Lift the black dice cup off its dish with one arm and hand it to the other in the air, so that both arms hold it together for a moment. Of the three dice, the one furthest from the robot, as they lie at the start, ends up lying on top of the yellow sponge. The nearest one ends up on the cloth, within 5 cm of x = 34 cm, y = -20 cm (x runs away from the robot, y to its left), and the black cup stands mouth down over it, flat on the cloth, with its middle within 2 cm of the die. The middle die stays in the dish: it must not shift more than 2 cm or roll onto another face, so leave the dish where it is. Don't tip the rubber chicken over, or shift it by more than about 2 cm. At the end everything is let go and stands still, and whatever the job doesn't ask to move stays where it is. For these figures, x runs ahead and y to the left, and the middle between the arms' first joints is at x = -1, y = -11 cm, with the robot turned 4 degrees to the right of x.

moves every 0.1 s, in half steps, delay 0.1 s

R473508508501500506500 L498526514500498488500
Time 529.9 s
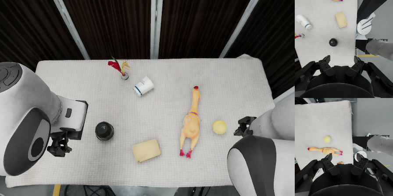C566 R565648272500600496493496400085e556561157 L441648284499600497493497400085e431560170

R445518517502500514500 L494552527499498476500
R458516514501500510500 L493546523500500482500
R462516515499500508500 L497540522500500484500
R451514517500500512500 L505534523501498480500
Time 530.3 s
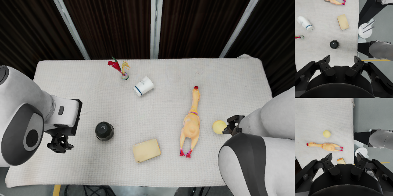C566 R557651274493600497493496400085e557559160 L440656288511599497494497400085e430558176

R428522522501498518500 L492558529500498474500
R455518516501500510500 L493544521500500484500
R460516515503500510500 L503534521500500484500
R447516517502500514500 L503536525501498478500
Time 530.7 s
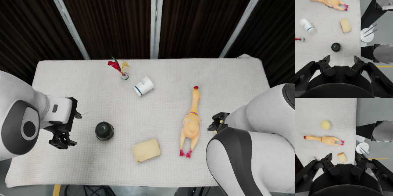C566 R546654278483599498494497400085e559557165 L439664292527596497494498400085e427555187

R429524520501498518500 L492558531500498474500
R457518516501498510500 L493542523500500484500
R459514517501500510500 L503532523500500484500
R447514517502500514500 L503536525501498478500
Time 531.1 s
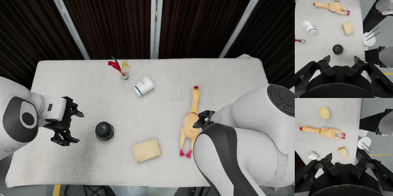C566 R536658281475597498495497400085e560556170 L438673296539592497495499400085e426554198

R428524522501498518500 L492560527500498474500
R457518516501500510500 L495542523500500486500
R461512517501500510500 L507532521502500484500
R447512519502500514500 L512536516501498478500
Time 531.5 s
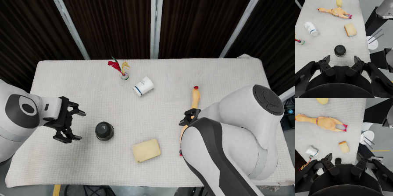C566 R525661284466594499496497400085e561554177 L437682301552586497496499400085e427554213

R428524522501498518500 L506560515500498474500
R455522516501500510500 L504544515500500486500
R461514517500500512500 L512526514502498486500
R447512517502500514500 L513526506500498484500
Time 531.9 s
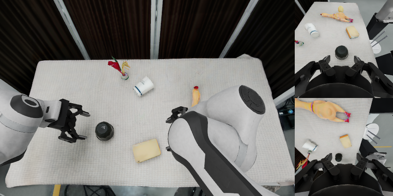C566 R513664287456590500497498400085e560553186 L440691303564577499498500400085e430557229

R428522522501500518500 L512546502499498480500
R455520518501500510500 L507534507500500488500
R459514517503500510500 L505506507
R449512519502500514500 L502492502
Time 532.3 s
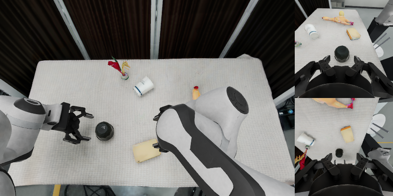C566 R503668291448585500497498400085e557553194 L441697304571571499498500400085e431560237

R429524520501498518500
R455520518501498510500
R461514519503500510500
R453510516502500512500
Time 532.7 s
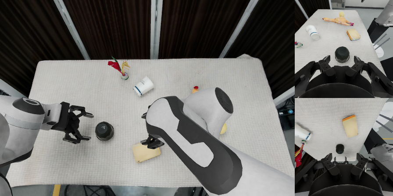C566 R492671294441580500498499400085e554554202 L441697303571571499499500400085e431560236

R443520516502500514500
R455522518501500510500
R476508513501500506500
R481502507501500504500
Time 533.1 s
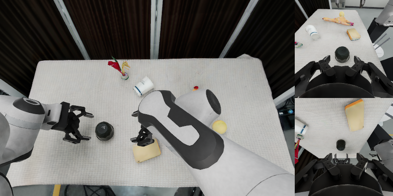C566 R483674297434575501499500400085e550555209 L441697303571571499498500400085e431560236

R479506505501500506500
R479510507
R485510508499500504500
R485504508
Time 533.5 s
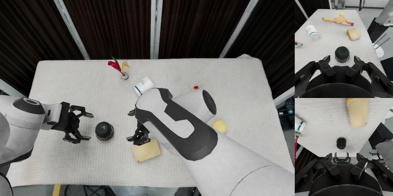C566 R479675298432573501499500400085e549556211 L441697303571571499498500400085e431560236

R485504504499500504500
R485506504501500504500
R485506506
R491504505
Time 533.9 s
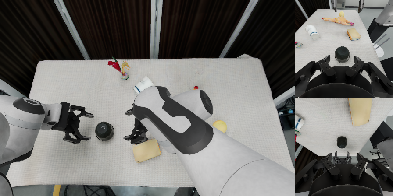C566 R477676299430571501499500400085e548556213 L441697303571571499498500400085e431560236

R495502503
hold
hold
L514512502
L528526502
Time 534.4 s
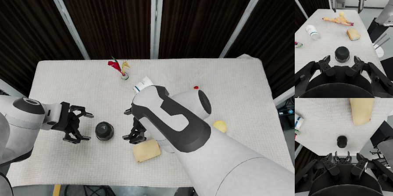C566 R476676299430571501499500400085e547557213 L442697303571571499498500400085e431560238

L536534503
L530530502
L520518503
L510510501
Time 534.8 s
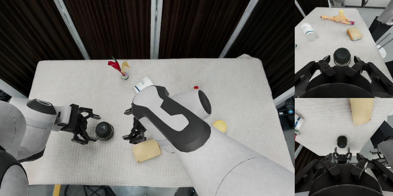C566 R476676299430571501499500400085e547557213 L448703303571571498498500400085e433562241

L510510501
L512510502
L514510502
L512510502
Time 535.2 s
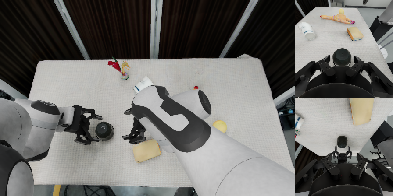C566 R476676299430571501499500400085e547557213 L450706303571571498498500400085e434563243

L510510501
L512510502
L508506501500500500460
L504502503500500500460
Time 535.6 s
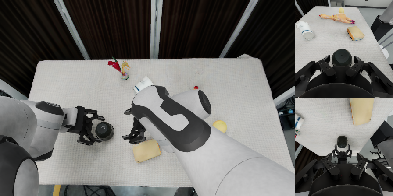C566 R476676299430571501499500400085e547557214 L452707303571571498498500400081e435564244

L500500502500498500460
L500500500500498500460
L500500500500500500460
L500500500500500500460
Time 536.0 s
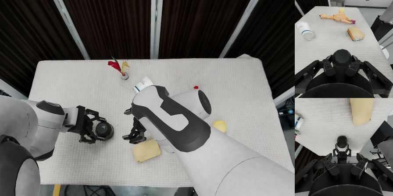C566 R476676299430571501499500400085e547557214 L452707304571571499498500400069e435564244

L500488500500500500460
L500474500
L500452498
L501440496
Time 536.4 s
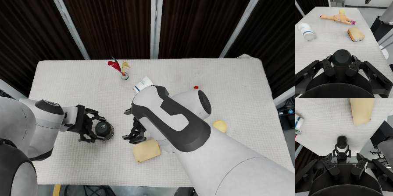C566 R476676299430571501499500400085e547557214 L452703304571571499498500400069e434562240

L513426492
L528416490
L551418483
L562432476
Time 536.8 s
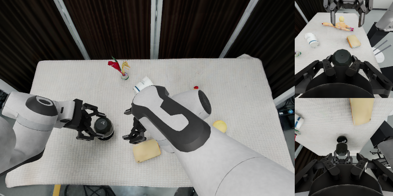C566 R476676299430571501499500400085e547557214 L457687303571570499498500400069e431556225

L558456478
L547466484
L519482493
L505494497
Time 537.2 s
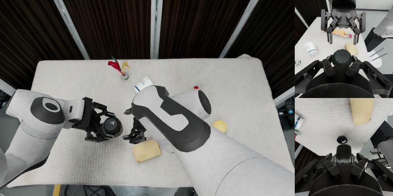C566 R476676299430571501499500400085e547557214 L467680300571570499498500400069e430554215

hold
hold
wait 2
R488514500
R476526499
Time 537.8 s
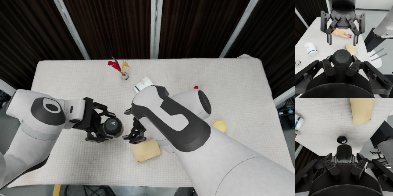C566 R476676299430571501499500400085e547557214 L467679299571571499498500400069e430554214

R470532500
R473524502
R481514503
R490510501
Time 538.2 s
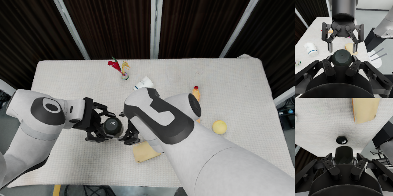C566 R470682299430571501499500400085e544559218 L467679299571571499498500400069e430554214

R492510499
R490508501
R488510500
R488510500
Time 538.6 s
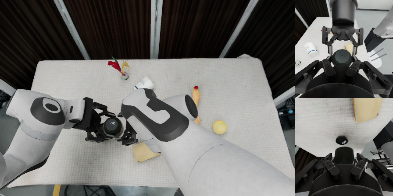C566 R468684299430571501499500400085e542560220 L467679299571571499498500400069e430554214

R490510501
R492506501
R496504501500500502460
R498500500500500502460
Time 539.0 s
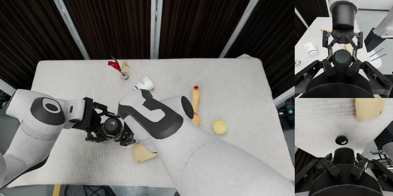C566 R466686299430571501499500400082e541561222 L467679299571571499498500400069e430554214

R500500500500500500460
R500500500500500500460
R500500500500500500460
R500500500500500500460
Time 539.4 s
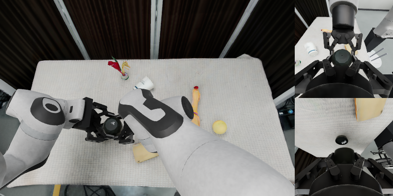C566 R466686299429571501498500400069e541561222 L467679299571571499498500400069e430554214

R500500500500500500460
hold
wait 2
L502498498500500500516
L502498498500500500516
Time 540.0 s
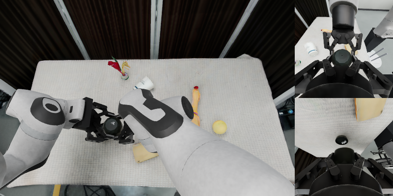C566 R466686299429571501498500400069e541561222 L467679299571571499498500400069e430554214

L500498498500500500516
L496498501502500500510
L476482501
L458464500
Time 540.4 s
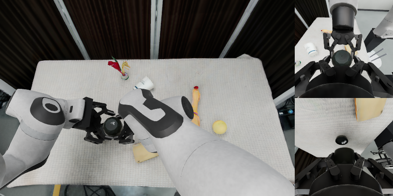C566 R466686299429571501498500400069e541561222 L466679299571570499498500400085e429554213

R529500498 L449472503501504508500
R559500496 L455496504502508516500
R580498491500498500490 L477526509503510523500
R574496488498494500490 L483534510505510521500
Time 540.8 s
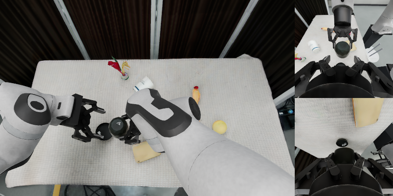C566 R476687299429571502498501400069e544560221 L457676300564577497493502400085e428553209

R566498487498494500490 L484538510505510521500
R542500490 L489524507502508514500
R548498488500494502490 L491524509504508515500
R555500481500490500490 L489530509504510517500
